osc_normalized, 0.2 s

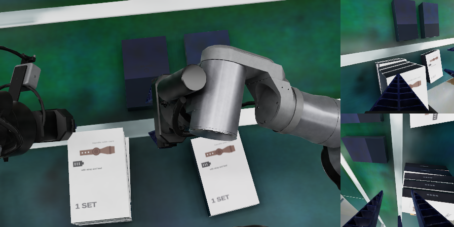R 381 25 204, 18 28 -94, -98 1 -18, 58. L 382 177 203, 26 -42 -87, -12 -91 41, 0. Camera 139 16 1079, 27 -3 -96, -11 -99 0

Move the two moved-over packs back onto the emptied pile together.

[-0.135, 0.058, 0.011, 0.001, 0.015, 0.011, -0.10, -0.134, 0.065, 0.019, 0.000, 0.000, 0.000, 1.00]
